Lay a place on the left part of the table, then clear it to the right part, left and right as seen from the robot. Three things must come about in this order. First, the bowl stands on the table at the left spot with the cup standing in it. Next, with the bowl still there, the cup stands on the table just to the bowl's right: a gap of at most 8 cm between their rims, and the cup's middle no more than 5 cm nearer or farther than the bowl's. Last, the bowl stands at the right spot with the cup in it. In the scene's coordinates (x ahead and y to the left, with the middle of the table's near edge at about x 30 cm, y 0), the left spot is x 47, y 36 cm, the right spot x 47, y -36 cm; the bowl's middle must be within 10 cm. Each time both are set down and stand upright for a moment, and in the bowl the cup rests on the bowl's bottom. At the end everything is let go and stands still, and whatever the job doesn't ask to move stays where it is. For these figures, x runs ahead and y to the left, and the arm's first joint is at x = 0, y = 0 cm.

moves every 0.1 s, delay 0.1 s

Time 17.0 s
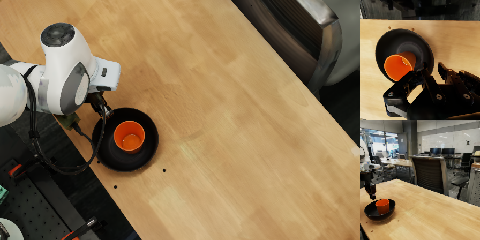C573 R449849359514598483440522577027e402697302

R506530502
R506520505501501501474
R506513507501501501474
R506508508502501500476
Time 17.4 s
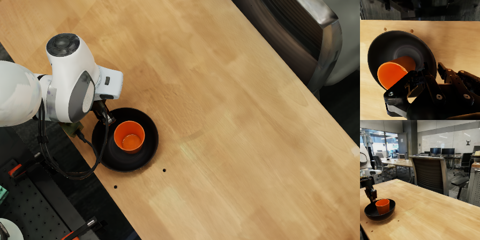C573 R449855358513598482440522577015e406699306

R506507508502501500485
R506507507501501500494
R505507506
R504507505
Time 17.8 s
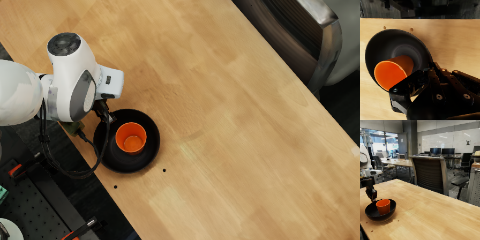C573 R450855359513598483440522577005e406700306

R502507505
R501507504
R499506502
R498506502
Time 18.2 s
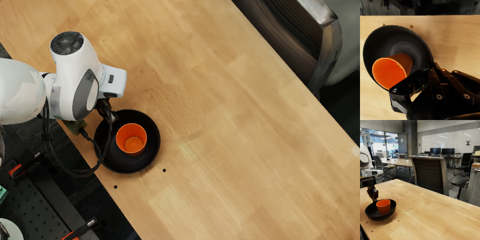C573 R452855359513598483440522577004e407700307

R497506501
R496496501
R495486502
R492476505
R489467508
